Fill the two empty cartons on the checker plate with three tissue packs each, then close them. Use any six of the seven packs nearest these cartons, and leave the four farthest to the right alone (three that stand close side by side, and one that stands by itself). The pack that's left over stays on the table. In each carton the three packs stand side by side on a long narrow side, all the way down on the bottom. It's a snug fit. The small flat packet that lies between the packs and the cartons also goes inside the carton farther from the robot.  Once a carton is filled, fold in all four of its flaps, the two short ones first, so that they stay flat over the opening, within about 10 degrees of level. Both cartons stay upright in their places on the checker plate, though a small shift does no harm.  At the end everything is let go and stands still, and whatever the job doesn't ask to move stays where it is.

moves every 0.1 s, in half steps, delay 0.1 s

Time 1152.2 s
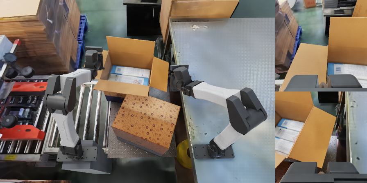C562 R550718373483571568599511513000 L440712414501550587600502498000

R471546492491532522500 L449494449
R471550492491532522500 L449498449504500495500
R472558489490532520500 L450498447505500496500
R473560488492532519500 L456502448505500496500
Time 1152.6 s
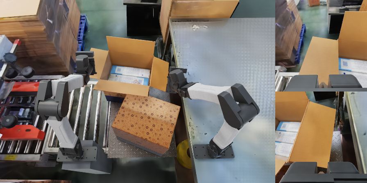C562 R545724373484573566598521501000 L429713405497551586600502503000

R474558492498524514500 L456510445505500496500
R479554499507516510500 L456516445505500496500
R483552500511510504500 L459518446505502496500
R492540496508508501500 L473532468510504497500
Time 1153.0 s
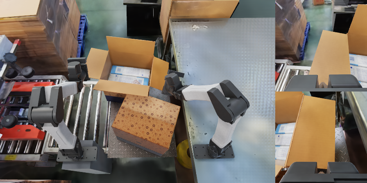C562 R541732374485573567596527493000 L419715395493551585600501508000

R497524492506506501500 L489538488515506496500
R500510490504506502500 L502540503518508497500
R503508488501506502500 L506544508513508498500
R507512482499506498500 L508550504508508497500
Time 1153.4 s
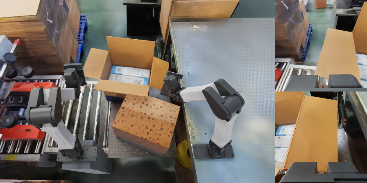C562 R539734376484569570596529494000 L415720393492546588600501509000

R509516478496506498500 L508544504505508496500
R508514481496506498500 L510540503503508498500
R504506489 L508540501500506497500
R502500496 L510544497499506496500
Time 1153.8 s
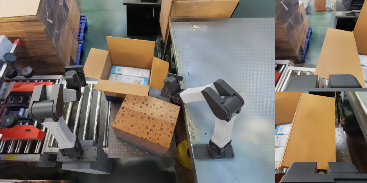C562 R540736374486570570596528491000 L414723394492543590600501508000

L509546496498506497500
L510548493498506497500
L510542490496506495500
L510538490495506496500
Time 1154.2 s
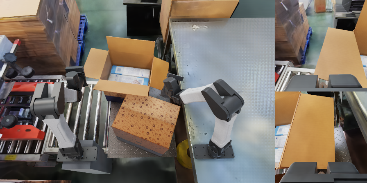C562 R540736374487570570595528490000 L414725395492542590600501508000

L510534490495506496500
L510532490495506496500
L510534490495506496500
L509534488495506496500
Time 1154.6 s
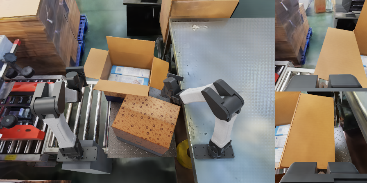C562 R540736374487570570595528490000 L414725395492541591600501508000

L509530488495506496500
L507518490496504498500
L503504498
L501498502
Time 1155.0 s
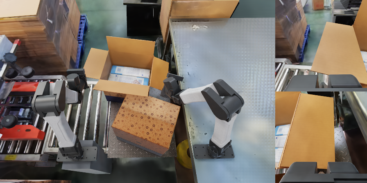C562 R540736374487570570595528490000 L415730393495544590600500506000

hold
hold
hold
hold
